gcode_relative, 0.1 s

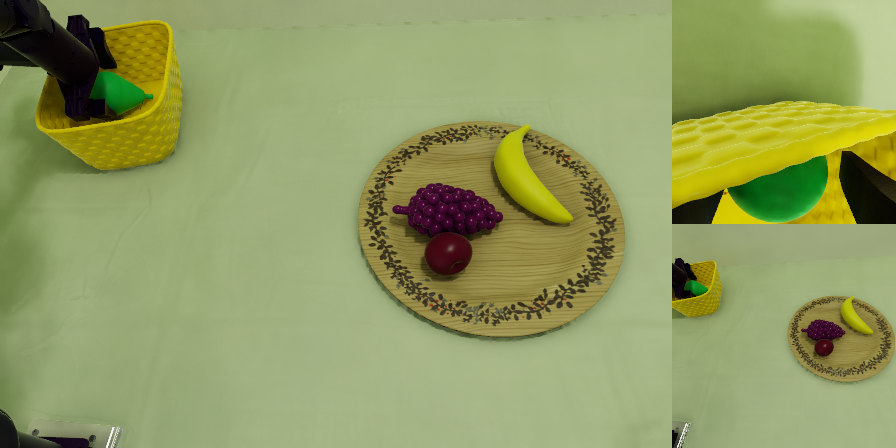R 523 97 45, 43 5 -90, 90 8 43, 76. Camera -31 -333 511, 54 12 -83, 5 -99 -11

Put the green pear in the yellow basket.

G91 G1 X-8.8 Y-1.1 Z19.2 A0.0 B0.0 C0.0 S76.5
